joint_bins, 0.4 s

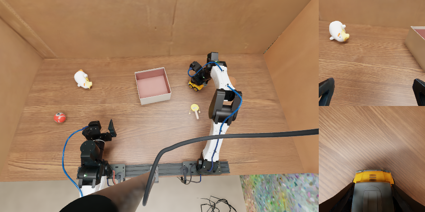R joints -8 134 112 -53 -19 -47, 520 -269 58, 29 29 -91, 67 -75 -2, 42. L joints -2 0 6 -22 -5 -5, 227 255 150, 96 5 -29, 7 -100 6, 93. Camera 5 -16 893, 38 -3 -92, -4 -100 1

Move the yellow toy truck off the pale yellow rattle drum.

128 128 128 128 128 128 71 128 128 128 128 128 128 255
